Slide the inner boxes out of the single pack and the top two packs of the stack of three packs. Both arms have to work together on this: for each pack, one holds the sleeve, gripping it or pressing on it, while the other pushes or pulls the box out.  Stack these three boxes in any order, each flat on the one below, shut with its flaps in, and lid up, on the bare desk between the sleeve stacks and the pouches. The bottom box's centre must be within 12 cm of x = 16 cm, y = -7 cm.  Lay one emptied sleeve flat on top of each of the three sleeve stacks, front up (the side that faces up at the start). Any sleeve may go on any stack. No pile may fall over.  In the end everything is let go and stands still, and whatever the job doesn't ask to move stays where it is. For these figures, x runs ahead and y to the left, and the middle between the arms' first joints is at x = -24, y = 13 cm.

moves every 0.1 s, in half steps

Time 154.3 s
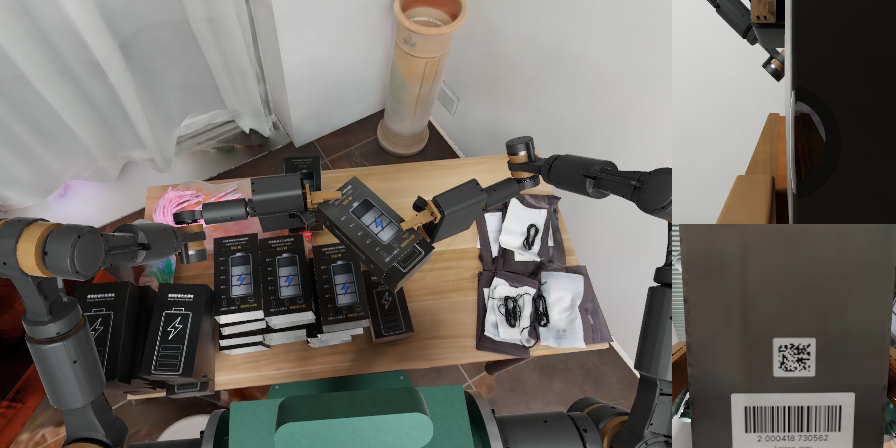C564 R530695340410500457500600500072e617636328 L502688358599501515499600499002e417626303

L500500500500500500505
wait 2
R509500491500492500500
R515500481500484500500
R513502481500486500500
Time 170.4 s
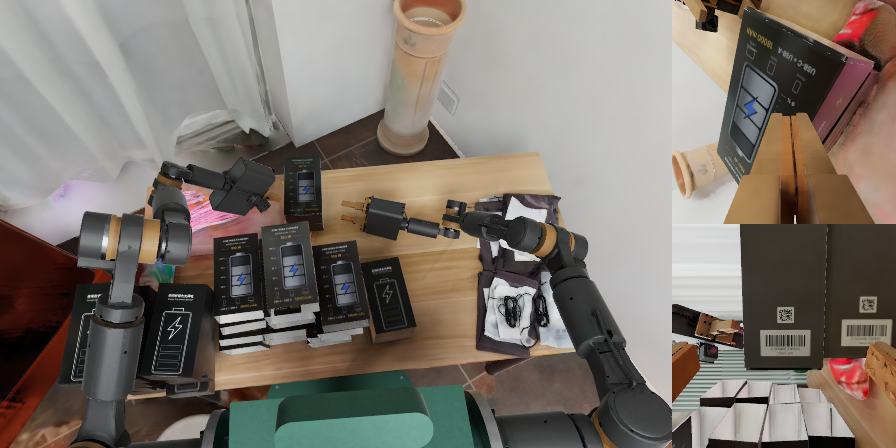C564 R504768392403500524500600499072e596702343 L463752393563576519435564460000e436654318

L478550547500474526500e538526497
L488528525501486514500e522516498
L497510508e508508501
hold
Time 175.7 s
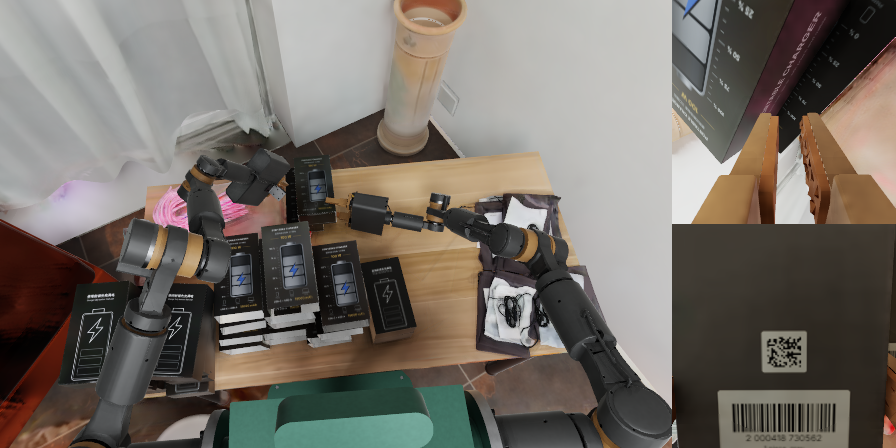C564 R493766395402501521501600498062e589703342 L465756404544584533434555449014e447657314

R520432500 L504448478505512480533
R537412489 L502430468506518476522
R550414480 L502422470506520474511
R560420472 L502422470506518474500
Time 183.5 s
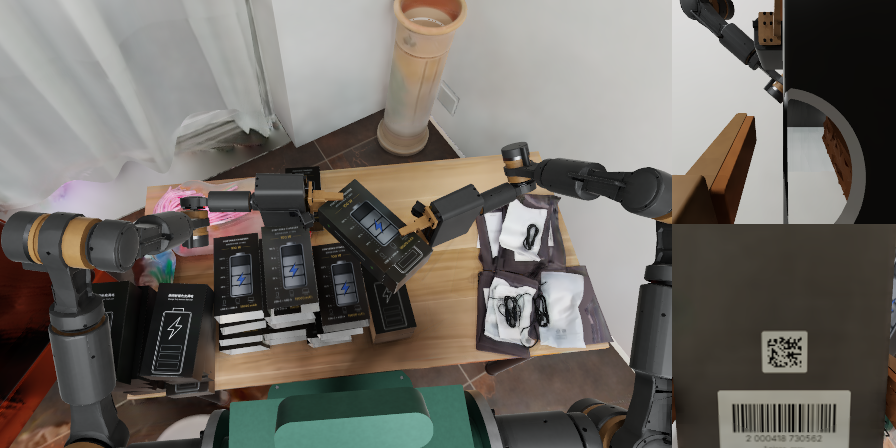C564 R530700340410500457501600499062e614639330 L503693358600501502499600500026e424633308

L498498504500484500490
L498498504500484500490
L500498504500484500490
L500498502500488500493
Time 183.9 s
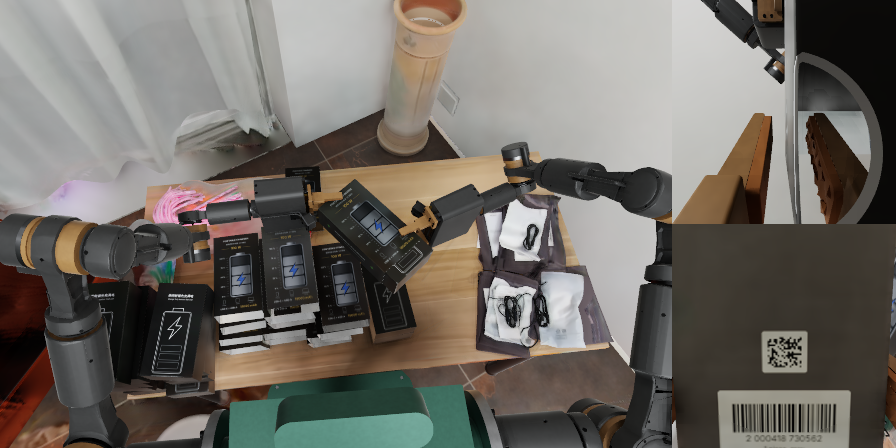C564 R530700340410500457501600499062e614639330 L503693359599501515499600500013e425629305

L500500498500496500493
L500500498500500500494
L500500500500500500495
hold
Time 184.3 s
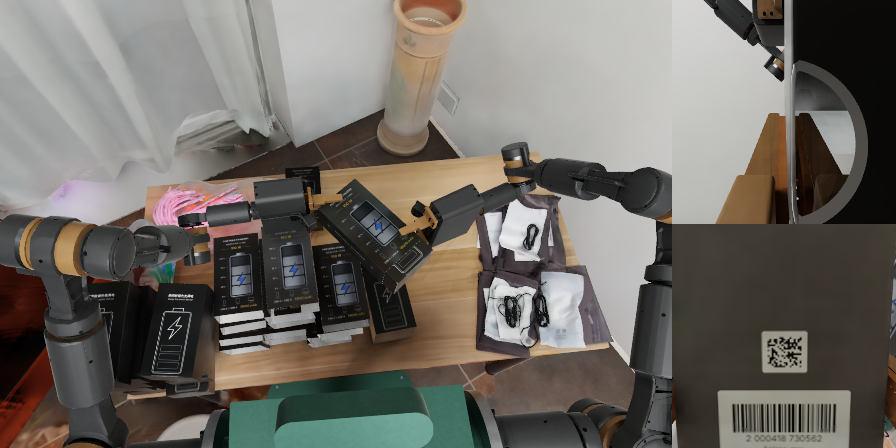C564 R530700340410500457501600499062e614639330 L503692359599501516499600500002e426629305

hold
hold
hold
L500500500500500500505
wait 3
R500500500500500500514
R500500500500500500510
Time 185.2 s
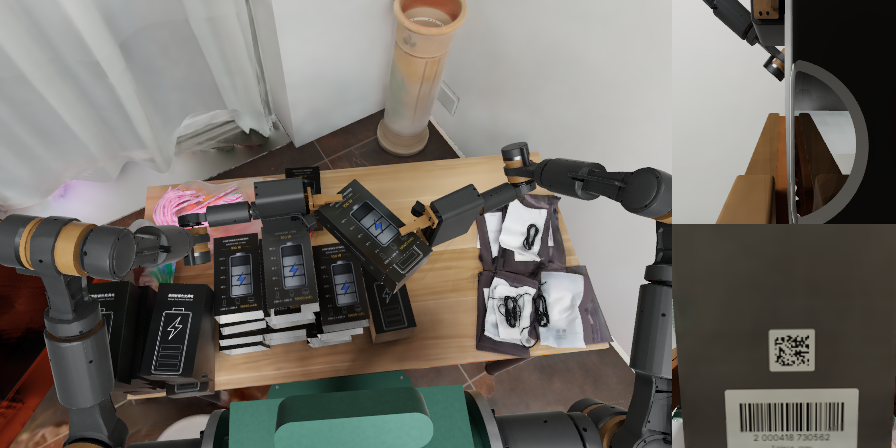C564 R530700340410500457501600499069e614639330 L503693359599501516499600500002e426629305

R500500500500500500505
hold
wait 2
R509500491500492500500
R517500481500484500500
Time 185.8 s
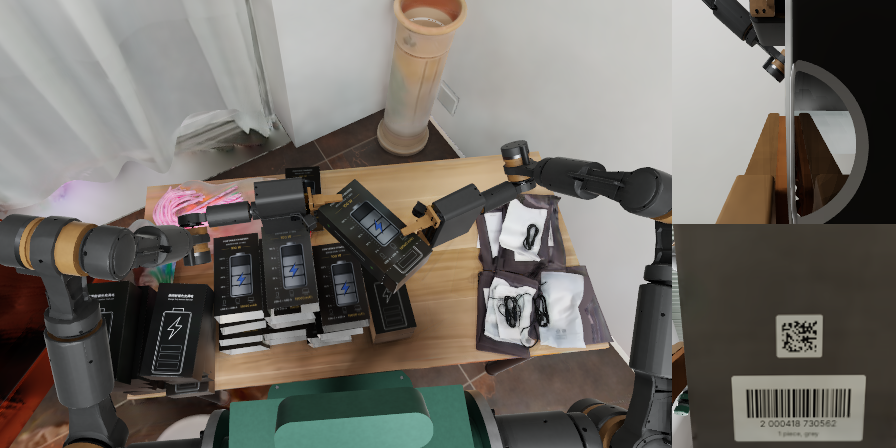C564 R531700339411500454500600499072e613639330 L503693359599501516499600500002e426629305

R515502483500486500500
R515502483500488500500
R517500481500486500500
R515500485500486500500
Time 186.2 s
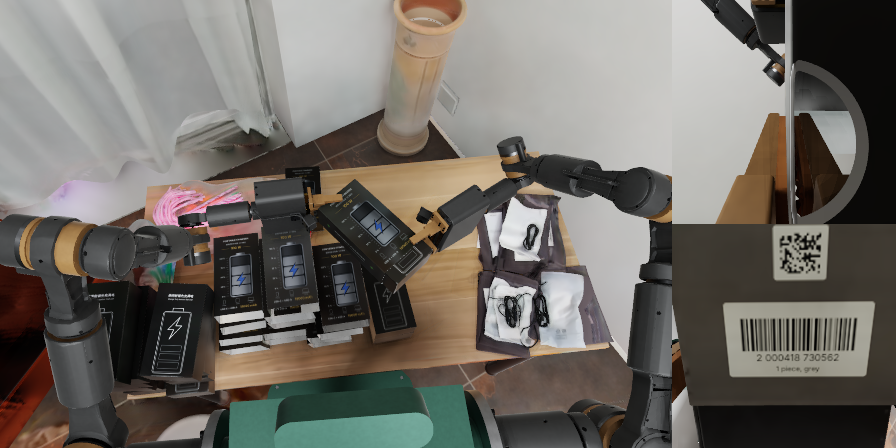C564 R535700335417500444500600499072e612640331 L503693359599501516499600500002e426629305

R515500483500486500500
R517500481500484500500
R515500483500486500500
R507502492500494500495
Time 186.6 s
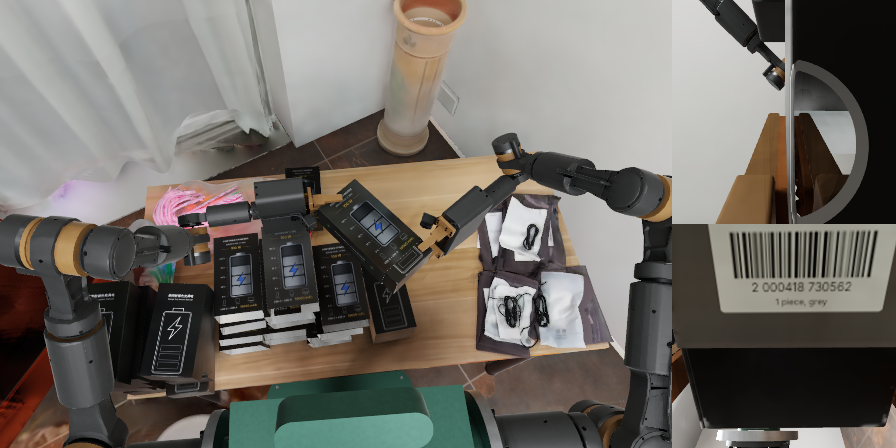C564 R538700331423500436500600499070e610641332 L503693359599501516499600500002e426629305

R500502500502500500495
R500500500500500500493
R500498500500500500493
R500500500500500500493
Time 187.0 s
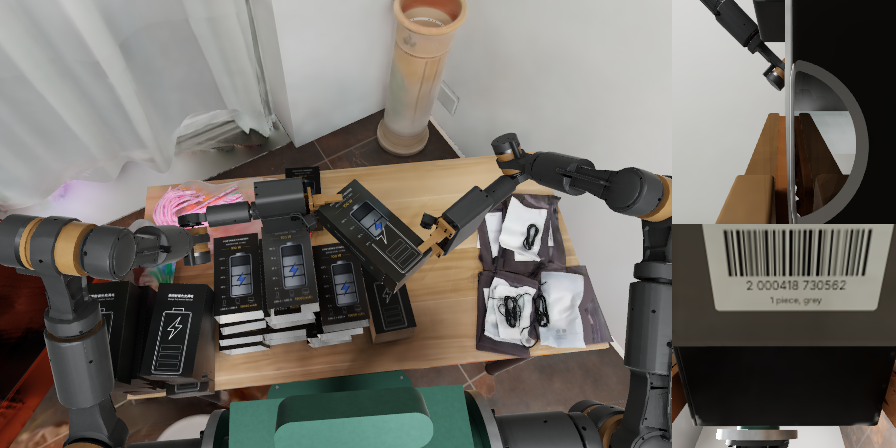C564 R538700331423500436500600500061e610642332 L503693359599501516499600500002e426629305

R500500500500500500493
R500500500500500500493
R500500500500500500493
R500500500500500500495
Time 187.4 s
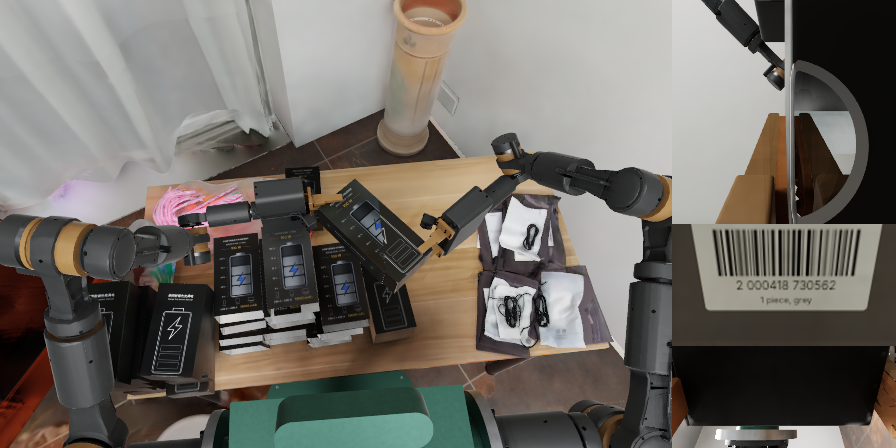C564 R538700331423500436501600500057e610641332 L503692359599501516499600500002e426629305

R500500500500500500495
R509500491500500500506 L496500504
R517500483 L491500509
R519500481 L489500511
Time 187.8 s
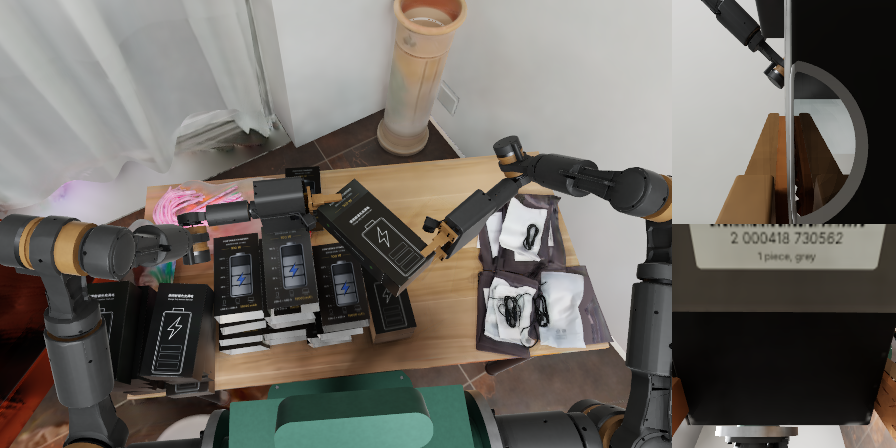C564 R540700329424500436500600499057e611640331 L502692359599501515499600500002e425629305

R519500481 L489502511
R511500489 L493500508
R511500489 L493500508
R517500481 L491500509
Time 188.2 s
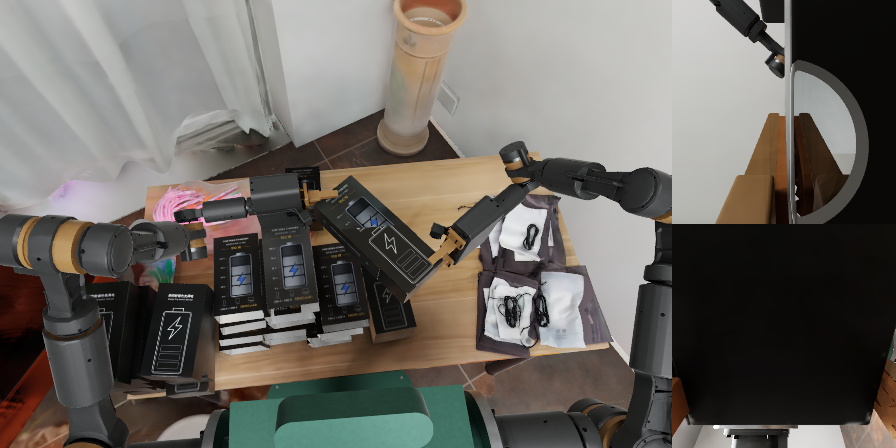C564 R543700325424500436500600499057e614639330 L500692361599501515499600500002e424630306

R520500479 L491500509
R519498481 L489500511
R511498489 L493500508
R511498489 L494500506
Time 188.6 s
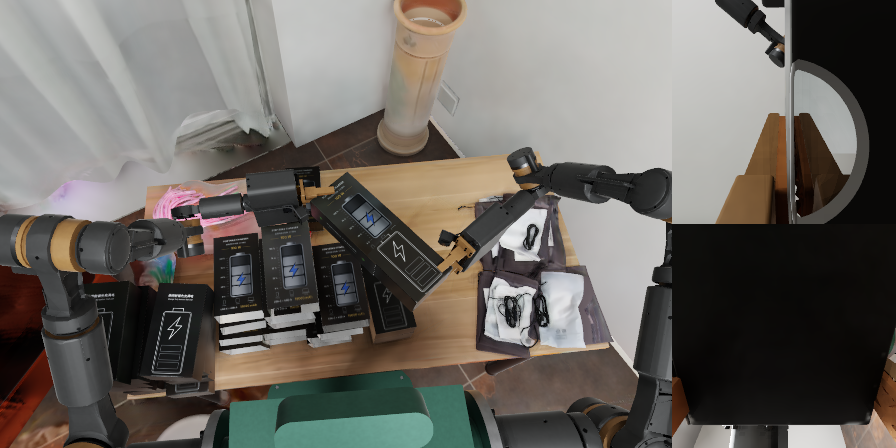C564 R547700322424500436500600499057e616637328 L499692363599501515499600500002e423630307

R517498483 L491498509
R519498481 L489496511
R517496481 L489496511
R511496489 L493498508
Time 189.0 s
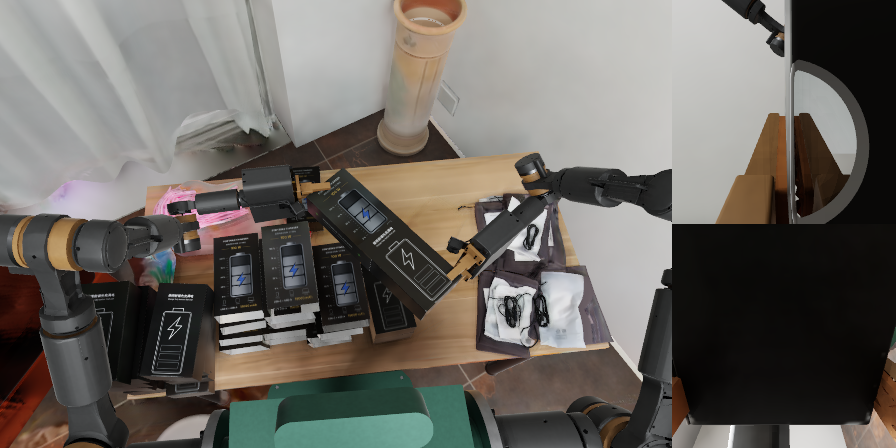C564 R550699318424500435500600499057e619634326 L497692365599501515499600500002e421630307

R522484480 L489484511
R535468465 L483468519
R539462461 L478462522
R539464461 L478462522
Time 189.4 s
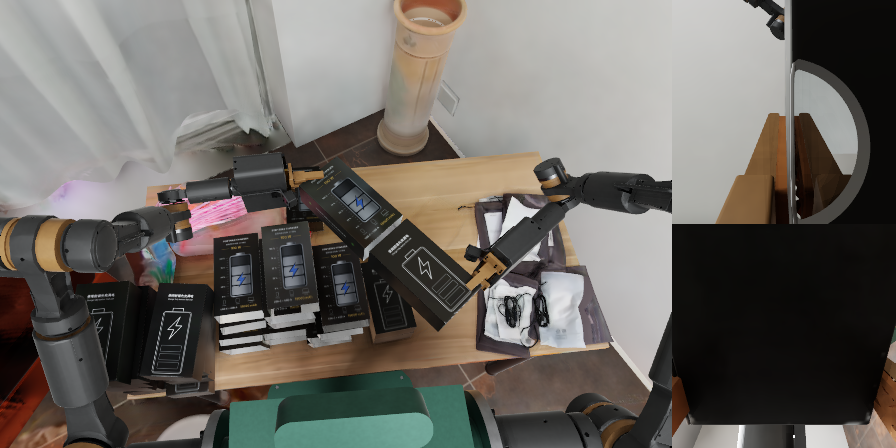C564 R558693311424500435500600499057e624629320 L493686369599501515499600500002e419629306

R522480480 L489480513
R504494496 L498496504
hold
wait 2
L496496498502504498500e496502504
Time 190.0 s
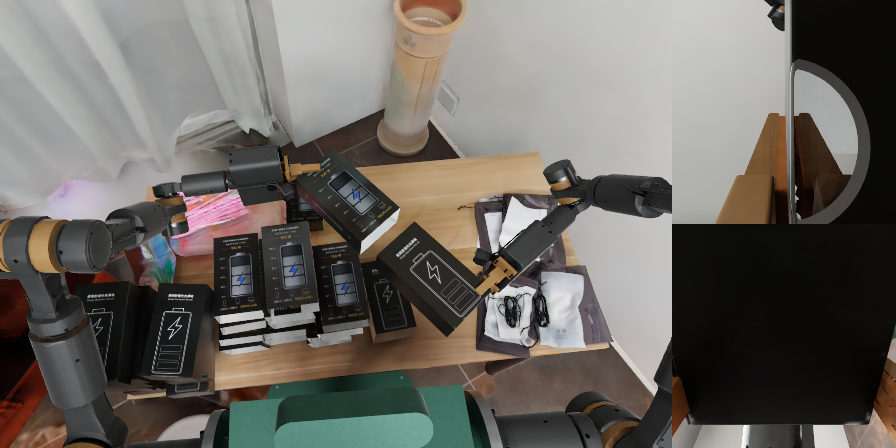C564 R559691309424500435501600499057e626626317 L492683370599501515499600501002e417628306

L484490493506512498500e487508511
L469490488510520499500e475516518
L449492480514528497500e464524525
L430500473516532499500e458532529
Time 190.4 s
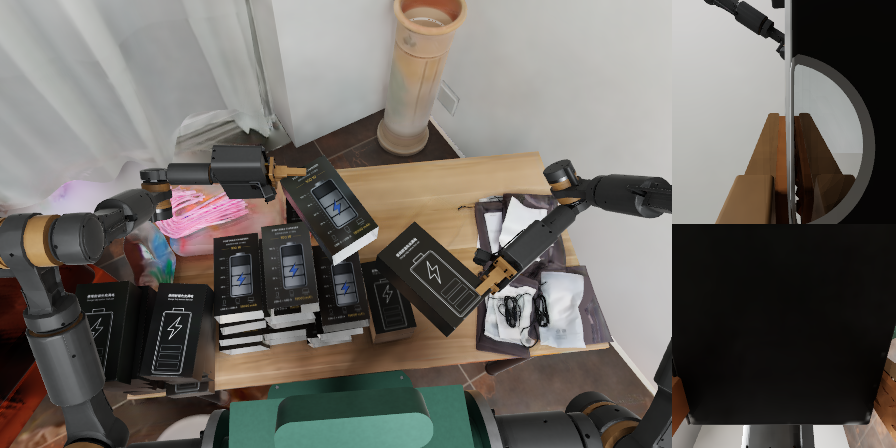C564 R559691309424500435500600500057e626626317 L484681365600499496502600509002e412632310

L410516465512536503500e454536531
L397526462508538505500e450542530
L389536462503536508500e450542528
L389538462499532510500e454540523
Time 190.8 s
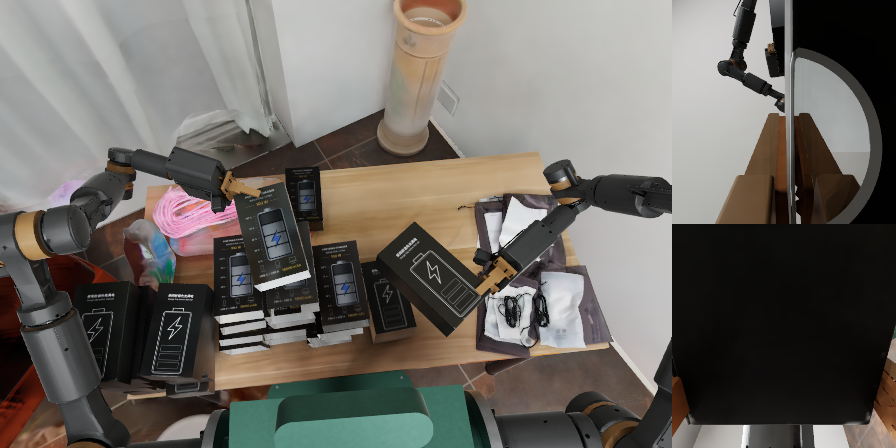C564 R559691309424500435500600500057e626626317 L461687356594504467501599514002e402641316

L400534466495526512500e463534517
L422526474493518510500e471526512
L453516484496510506500e481516507
L484506497e494506504
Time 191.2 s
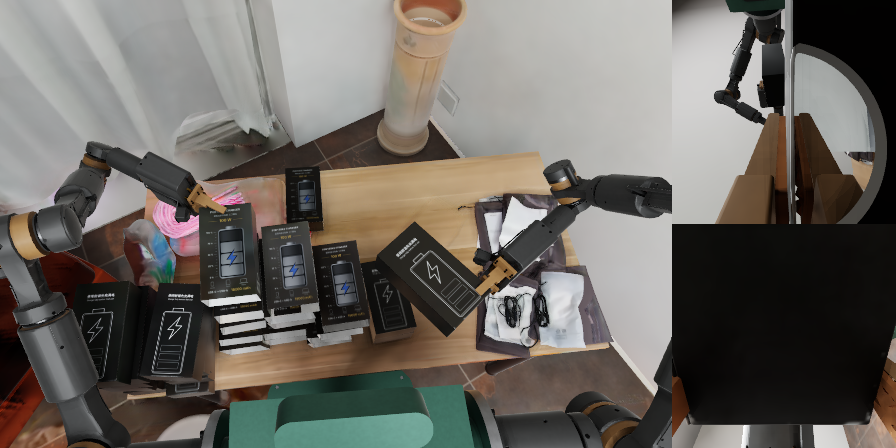C564 R559691309424500435500600500057e626626317 L447691351589508456496599510002e396645318

hold
hold
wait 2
R496512506500502500500e497508510
R488542523498508502500e489532533
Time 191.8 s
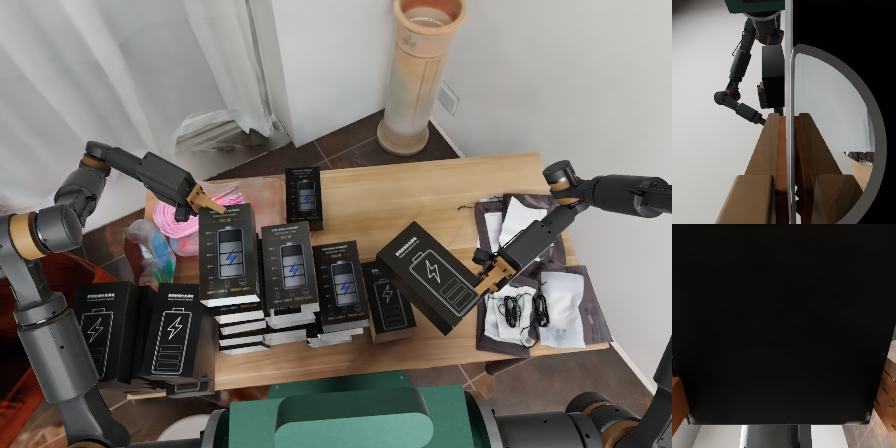C564 R559693310422499437499600500057e625629320 L447692351589508455496599510002e396646319

R483580541496516504500e480564559
R478616549496522504500e474594574
R477644544496524502500e470616578
R481662533498522498500e469632572
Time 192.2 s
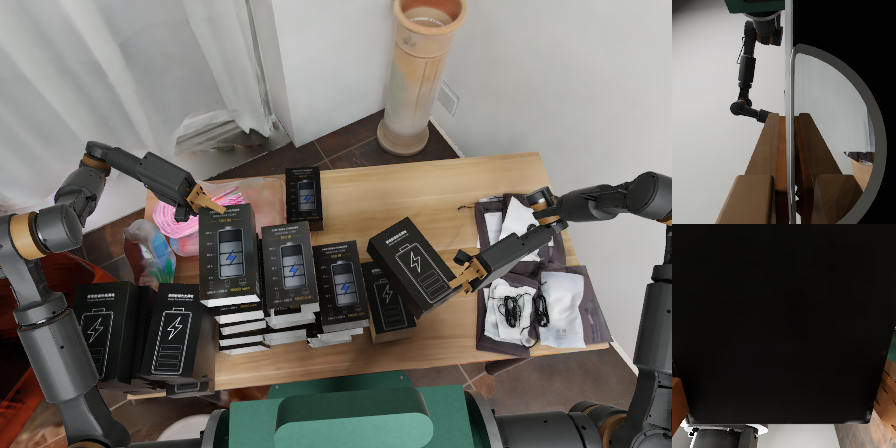C564 R554720321413497451497600499057e620649333 L447692351589508455496599510002e396646319

R487664515498520496500e470634558
R490650499498516496500e475624542
R495620490500510496500e480600527
R497572488500506496500e489560513
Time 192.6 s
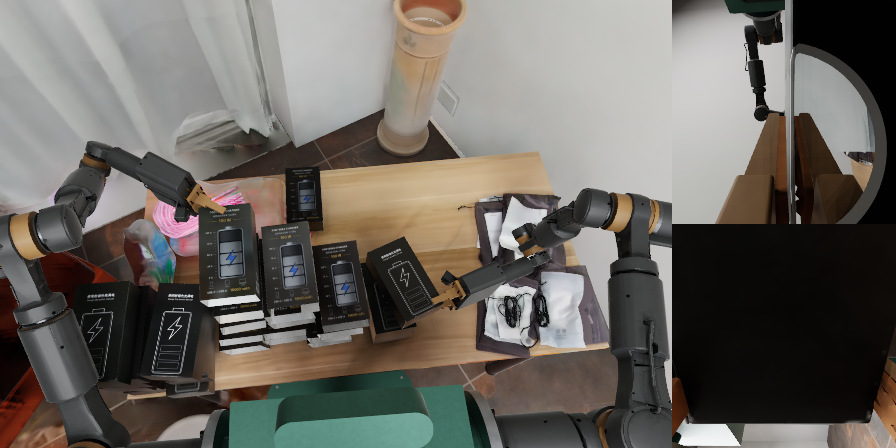C564 R552749321408500461500600499057e615672342 L447692351589508455496599510002e396646319

R499526492e496522504
R500504498
hold
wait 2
L498512502
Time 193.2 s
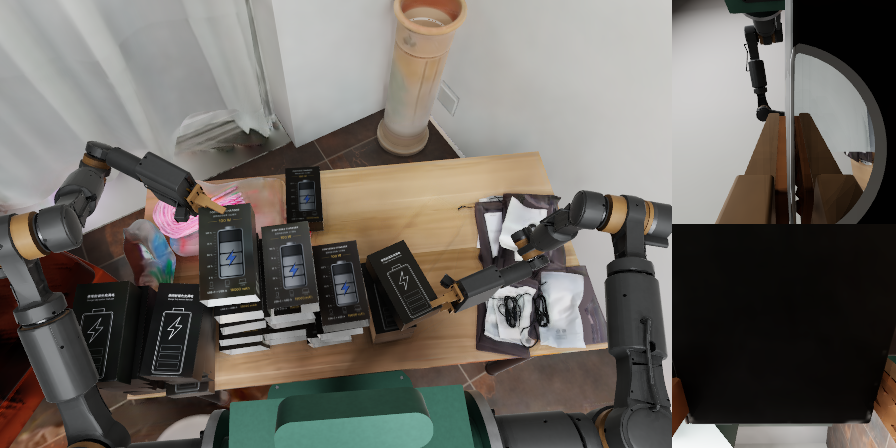C564 R552751320408500462501600499057e615675342 L447692351589508455496599510002e396646319

L496524506500500498500
L498520506
L498522504
L500526502
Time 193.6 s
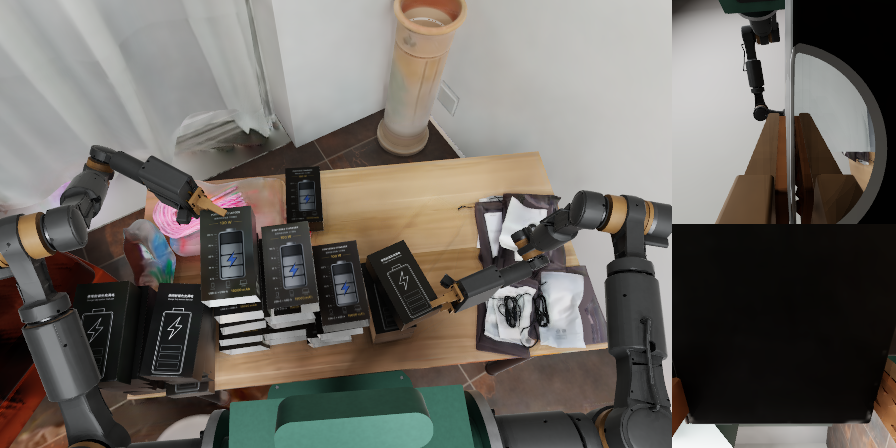C564 R552751320408500462501600499057e615675342 L446697352589508455497599510002e396650321

L500522500
L500522500
L500526500
L500522500
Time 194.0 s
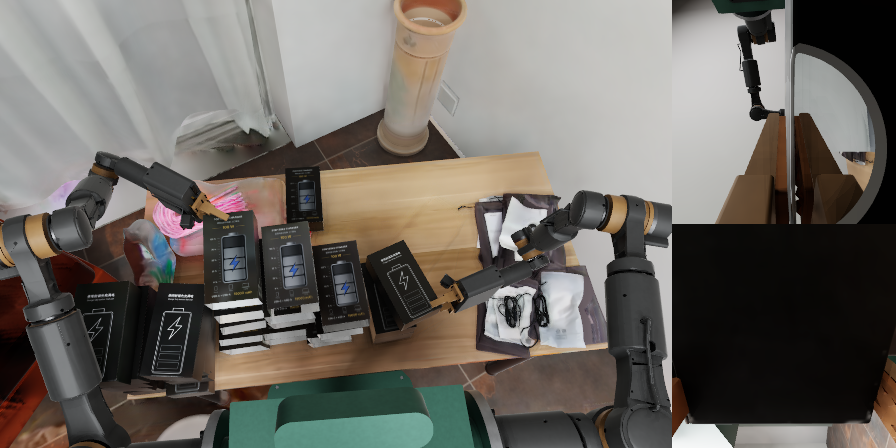C564 R552751320408500462501600499057e615675342 L446702352589507455497599510002e396653322

R496508500 L500522500
R492516499502498500500 L500526500
R492514499 L500522500
R496514500 L500522500
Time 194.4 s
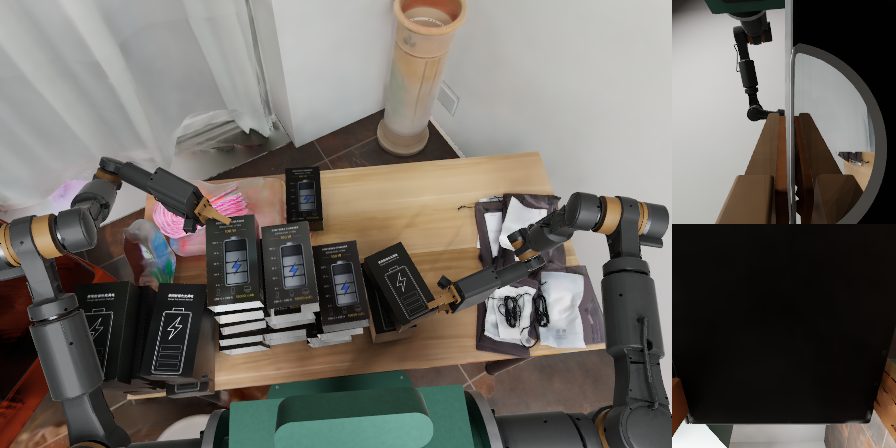C564 R551753320408501461501600500057e613677343 L446706352589507455497599510002e396656323

R498518500 L500526500
R498516500 L500522500
R498508498500500500515 L500508500500500500540
R500502498500500500515 L498500500500498498540
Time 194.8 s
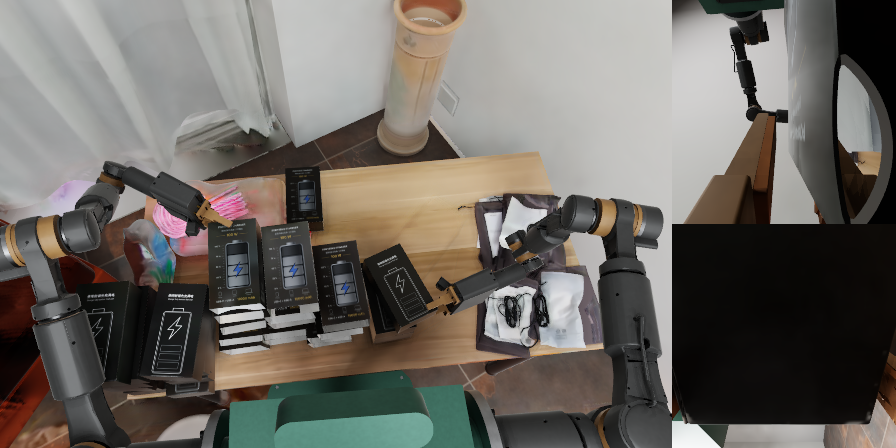C564 R551756320408501461501600500068e613679343 L446710352589507456497599510016e395659324

R500500500500500500508 L500500500500500500540
L500500500500500500540
L500500500500500500530
L500500500500500500519
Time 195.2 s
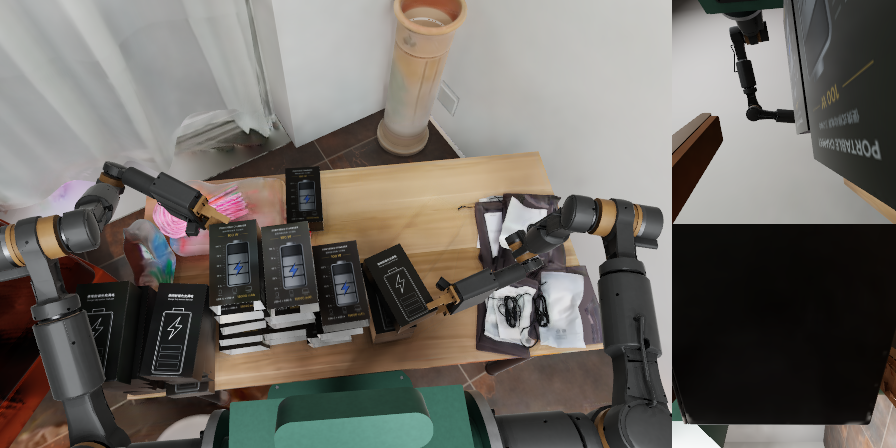C564 R551756320408501461500600500072e613679343 L446710352589507456497599511060e395659324

L500500500500500500507
hold
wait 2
R510500505 L495500512500496500500
R519500507 L488500521
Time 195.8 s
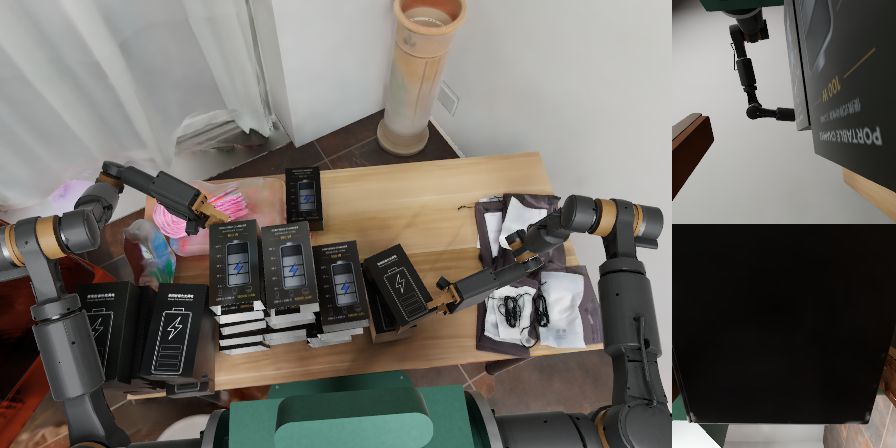C564 R551755321408500461500600501072e613680343 L445710354590507457497599511064e395659324

R521500510 L488500521500494500500
R521500510 L488500523500488500500
R521502510 L486496523500486500500
R519502507 L488496521500486500500
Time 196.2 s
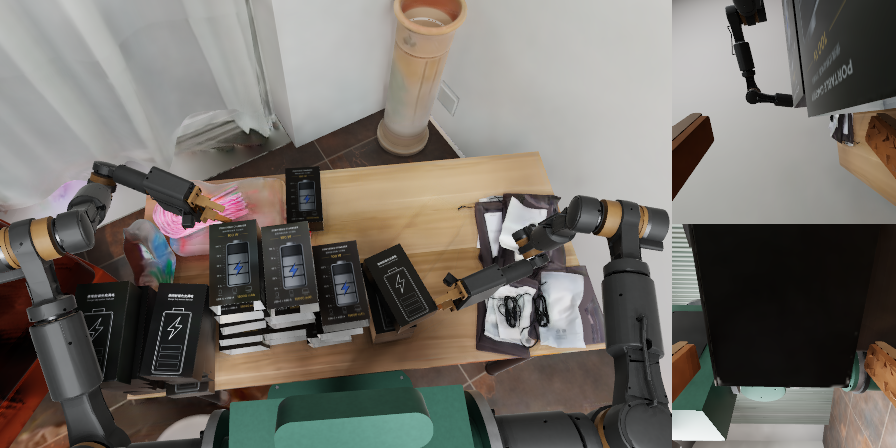C564 R556755323408500461500600501072e616679343 L443710359593507465496599511064e392659323

R512478505 L493480517500480500500
R506454502 L493464514500474500500
R492470495 L495474508500486500500
R481494489 L498490502
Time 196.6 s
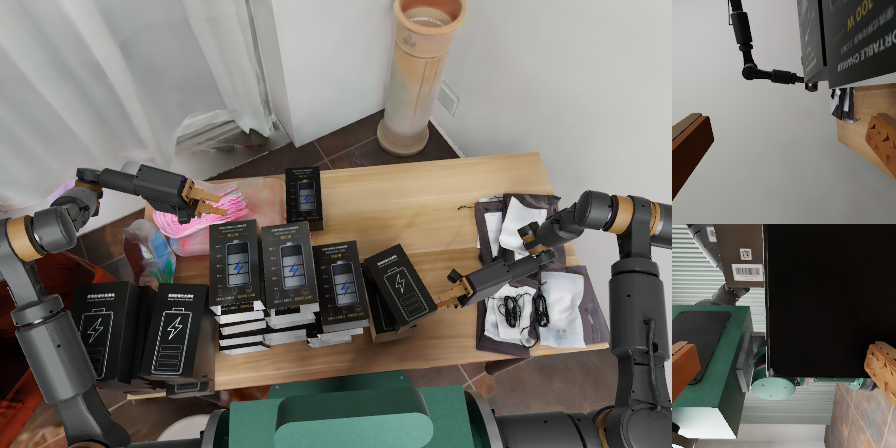C564 R556750323408500461500600500072e617674342 L442705361597507477495599510064e390652321

R479500486
R479500486
R479500486
R477500486
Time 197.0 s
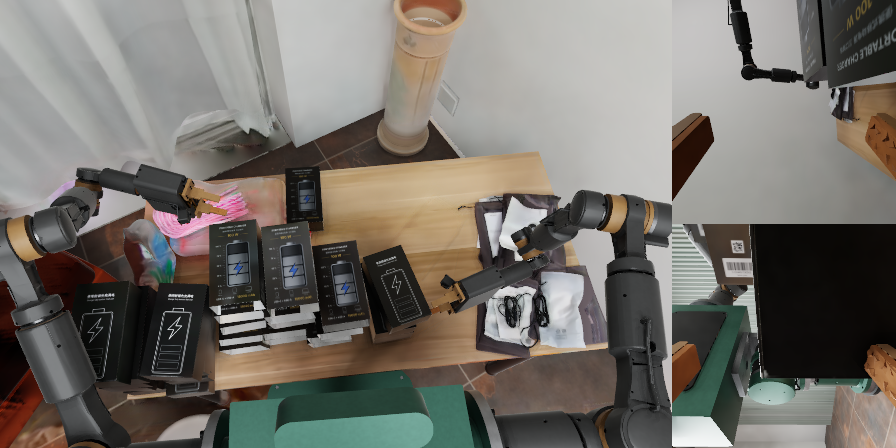C564 R551750319408500461500600500072e614674342 L442705361597507477495599510064e390652321

R477498484
R485498489
R483500491
R477500486
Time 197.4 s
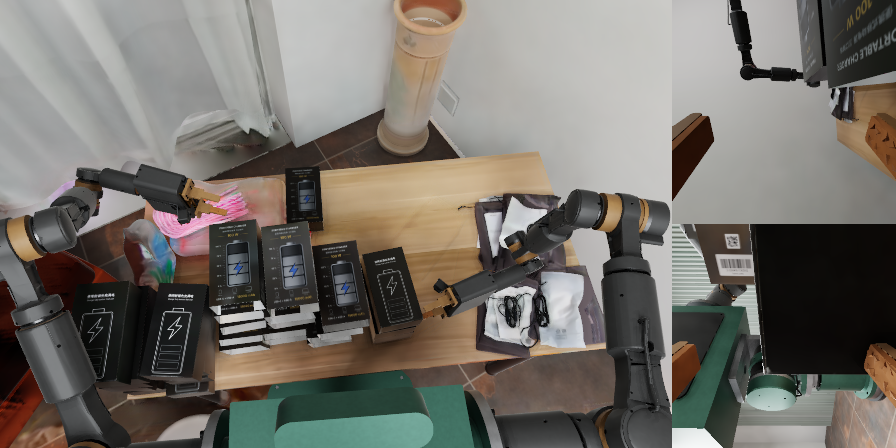C564 R547750317408500461500600500072e612673342 L442705361597507477495599510064e390651320

R483500489
R508490503 L500490500500496500500
R527480510 L500478500500492500500
R531458514 L500466502500490500500
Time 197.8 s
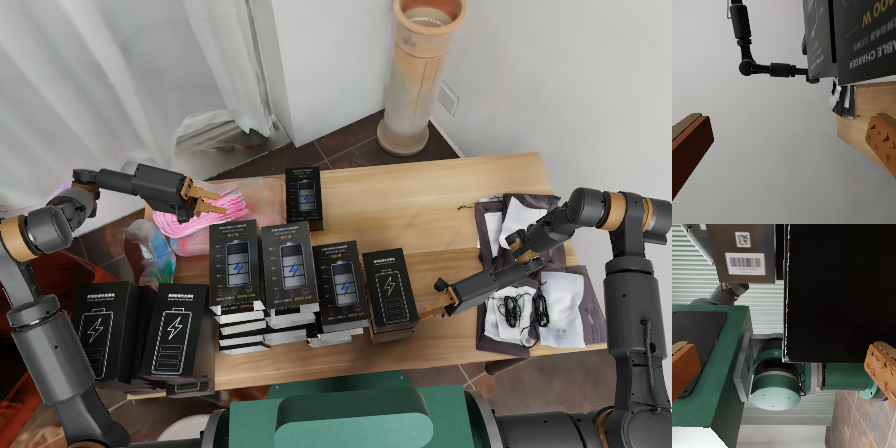C564 R549746317408500461500600500072e613671342 L442702361598507480494599509064e390648319

R531438514 L500458502502488500500
R517462507 L500474500502492500500
R504492502 L500492500
hold
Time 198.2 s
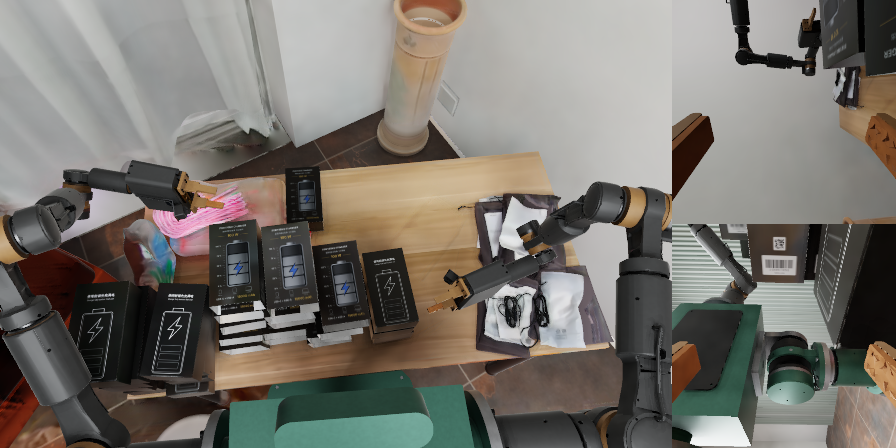C564 R552739319408500461500600501072e615664340 L442697362599508485494599509064e390643316

hold
hold
hold
hold
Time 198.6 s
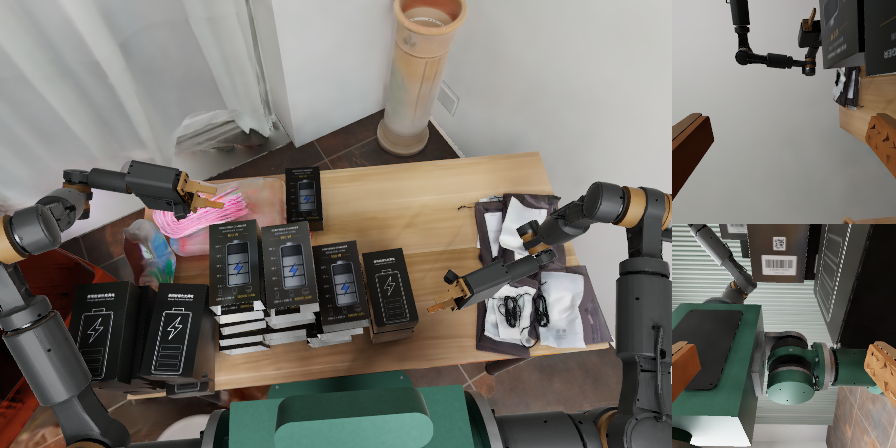C564 R552739319408500461500600501072e615664340 L442697362599508485494599509064e390643316

hold
hold
hold
hold
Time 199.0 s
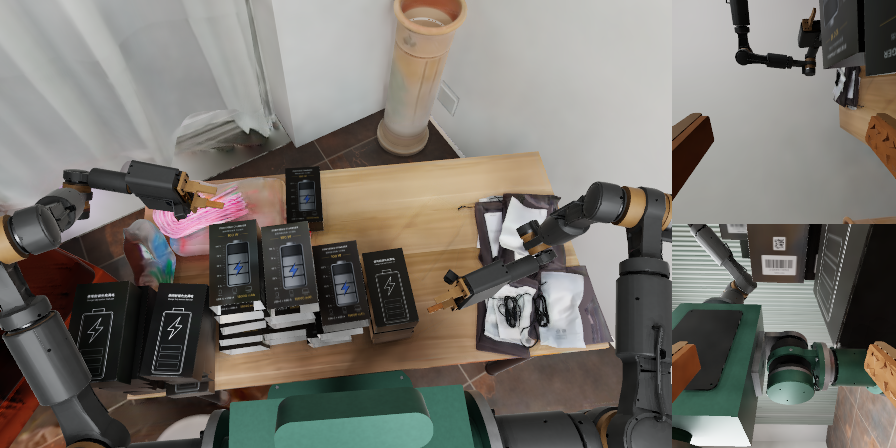C564 R552739319408500461500600501072e615664340 L442697362599508485494599509064e390643316

hold
hold
hold
hold
